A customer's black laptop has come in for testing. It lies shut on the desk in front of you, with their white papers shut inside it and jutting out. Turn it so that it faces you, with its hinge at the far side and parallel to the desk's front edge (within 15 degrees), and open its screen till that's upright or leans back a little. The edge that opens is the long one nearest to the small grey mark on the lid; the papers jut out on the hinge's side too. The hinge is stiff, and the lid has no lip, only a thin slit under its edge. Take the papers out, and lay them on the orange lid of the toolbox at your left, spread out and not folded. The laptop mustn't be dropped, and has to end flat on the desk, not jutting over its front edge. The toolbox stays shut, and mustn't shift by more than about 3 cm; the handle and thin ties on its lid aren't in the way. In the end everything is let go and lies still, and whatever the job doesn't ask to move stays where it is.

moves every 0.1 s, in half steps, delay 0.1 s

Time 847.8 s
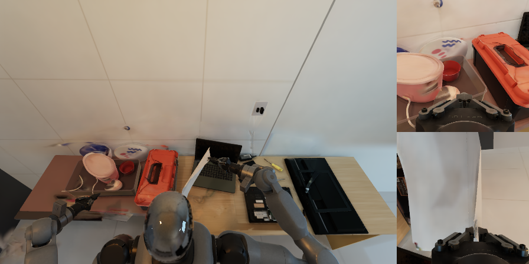C548 R520706389419525553479403514009e624713275 L372753359529558576593501464000e380732220

hold
hold
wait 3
R482498504500498502491
R464498507500496502491
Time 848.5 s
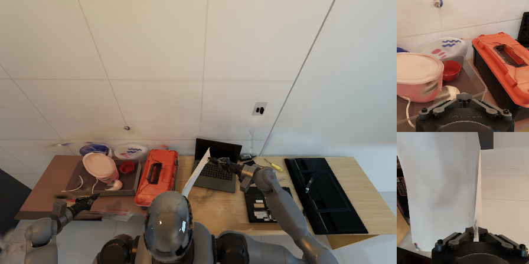C548 R519705390418524552480403513009e624710278 L372753359529558576593501464000e380732220

R425500517500490502491
R394498523500484502491
R378502527500480500491
R376500531500480502491
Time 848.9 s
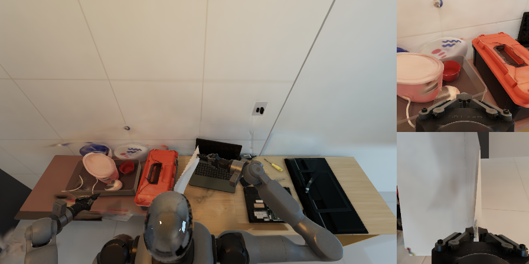C548 R498704394413521544481402509009e623695294 L372753359529558576593501464000e380732220

R376502531500482502491
R378502533498482502491
R379500535500482500491
R381500538502484500491
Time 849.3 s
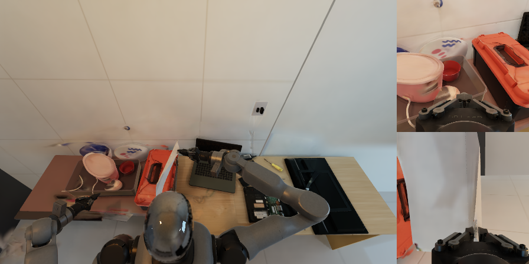C548 R475703399407520532481402507009e614678318 L372753359529558576593501464000e380732220

R383502542500484500491
R386504548500486498491
R390506554500488496491e404494599
R392508554500488496491e401504591
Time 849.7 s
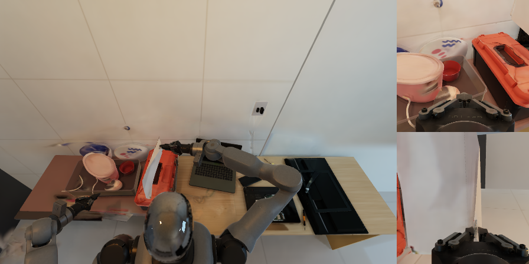C548 R447704408404521520479402504009e592669343 L372753359529558576593501464000e380732220

R397512559500488496491
R399514563499490494491
R403516567499492492491
R403516567499492492491
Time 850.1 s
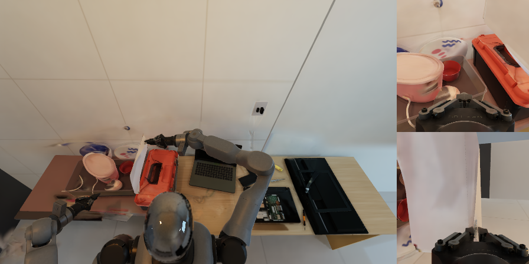C548 R425708418404526510474403503009e572671358 L372753359529558576593501464000e380732220

R447534559499494490491
R492554551499498488491e462542525
R539568539499502486491e511542511
R554566515499500488491
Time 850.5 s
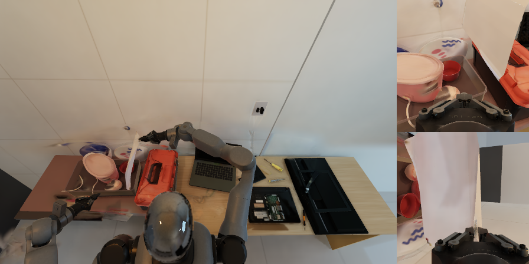C548 R421719426406535506466406503009e560675364 L372753359529558576593501464000e380732220

R565564506499500490491
R564572500499500488491
R564578496499500488491
R564574494499500488491e543530492
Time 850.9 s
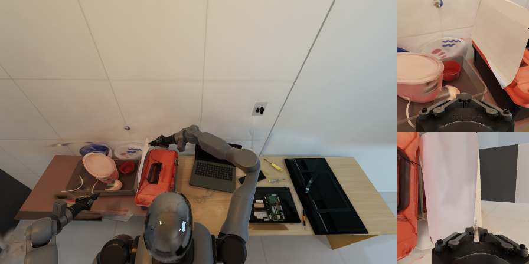C548 R433732427409542506458409502009e567680364 L372753359529558576593501464000e380732220

R564574494497502488491e543532492
R562570493497502490491
R560566493499500490491
R560566495497500490491
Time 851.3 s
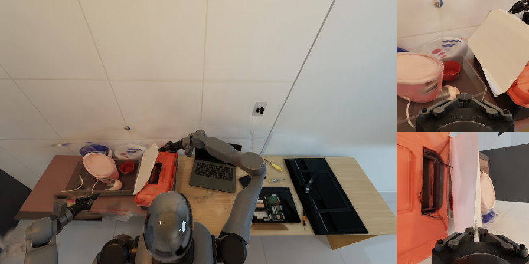C548 R446747426413549506451413503009e574684362 L372753359529558576593501464000e380732220

R558562495497500490491
R556558495499500490491
R554554495499500490491
R552550494499500490491
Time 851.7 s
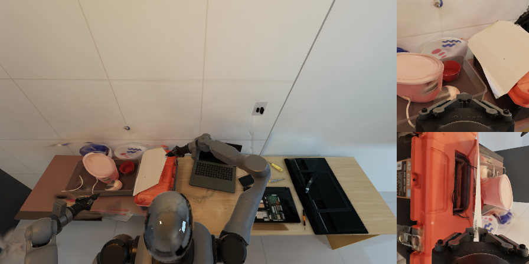C548 R456757425416555506446416504009e578687360 L372753359529558576593501464000e380732220

R552548494499502490491
R552548496497502490491
R546544496497500490491
R542540498499500492491
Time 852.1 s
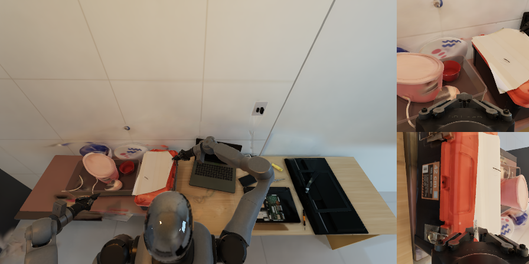C548 R467768424421561505439421504009e582688358 L372753359529558576593501464000e380732220

R532526499
R522518498500502496491
R510508497
R504504500
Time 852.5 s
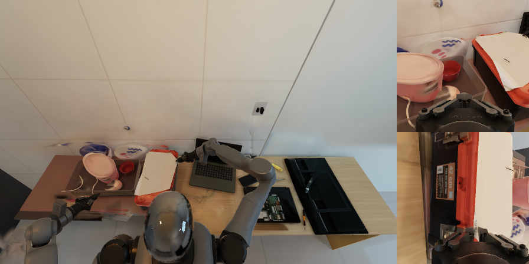C548 R471772424423563505437422505009e584689357 L372753359529558576593501464000e380732220

hold
hold
hold
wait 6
R500500500500500500522
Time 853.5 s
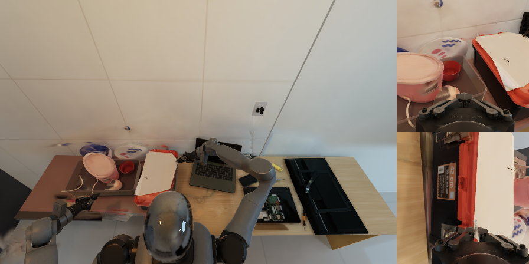C548 R471772424423563506437422505009e584689357 L372753359529558576593501464000e380732220

R500500500500500500522
R500500500500500500518
R500500500500500500505
hold
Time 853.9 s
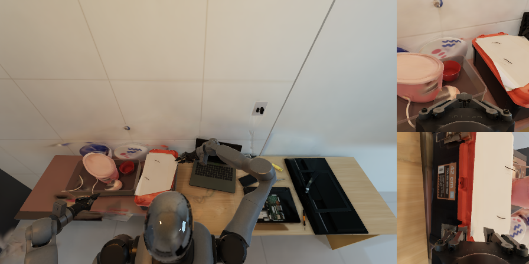C548 R471772424423563506437422505030e584689357 L372753359529558576593501464000e380732220

hold
hold
R508498499
R514498499
R532494497
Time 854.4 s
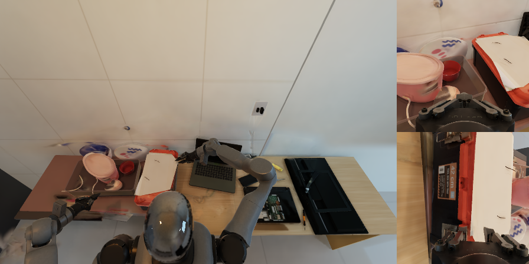C548 R472771424423563506437423505030e585689357 L372753359529558576593501464000e380732220

R544492494
R554466479500504504500
R555444461501508508500
R547418444501514510500
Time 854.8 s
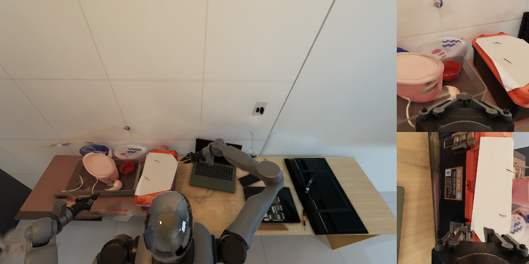C548 R484765421422561509439421507030e595686348 L372753359529558576593501464000e380732220

R536408431501516512500
R526410429501512512500
R523424436501510510500
R514448455503506508500
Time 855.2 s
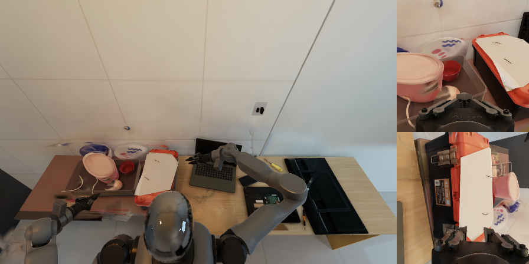C548 R492748409419555519446417513030e609683331 L372753359529558576593501464000e380732220

R507468469501504506500
R503488486
R500494496
hold
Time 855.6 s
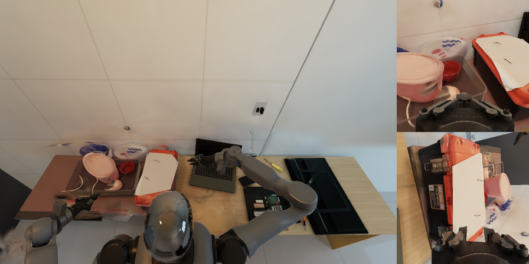C548 R493744406418553521449415514030e613683324 L372753359529558576593501464000e380732220

hold
hold
hold
hold
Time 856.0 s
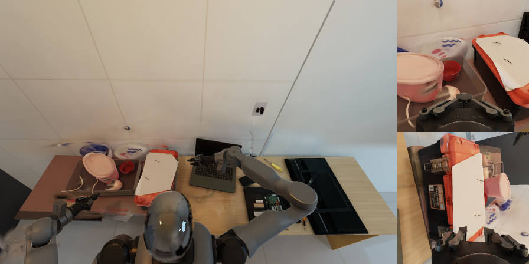C548 R493744406418553521449415514030e613683324 L372753359529558576593501464000e380732220

hold
hold
hold
hold
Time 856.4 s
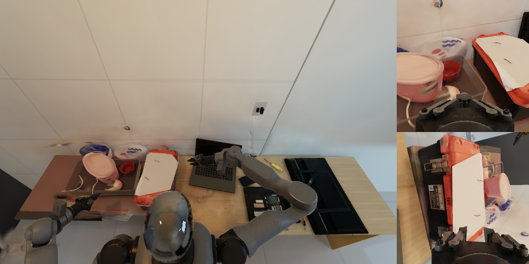C548 R493744406418553521449415514030e613683324 L372753359529558576593501464000e380732220

hold
hold
hold
hold
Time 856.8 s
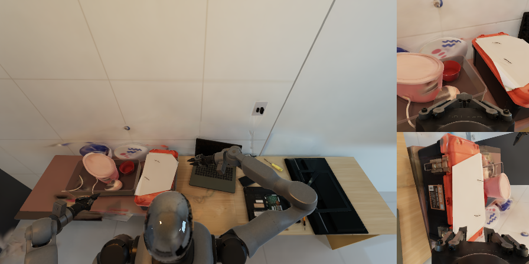C548 R493744406418553521449415514030e613683324 L372753359529558576593501464000e380732220

done
